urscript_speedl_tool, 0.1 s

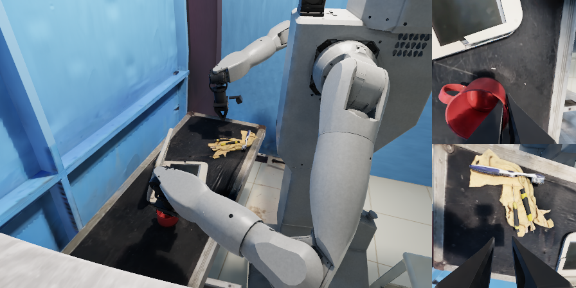R 35 690 1244, 14 99 -1, -9 0 -100, 28. L -134 757 675, 9 97 24, 94 0 -35, 6. Camera 824, 0 56 83, 100 0 0

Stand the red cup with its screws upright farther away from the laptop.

speedl(in_tool([0.000, 0.000, 0.000, 0.00, 0.00, 0.00]), a=5) # right
rq_move(172) # right
speedl(in_tool([0.002, 0.011, 0.012, 0.00, 0.00, 0.00]), a=5) # left
rq_move(255) # left
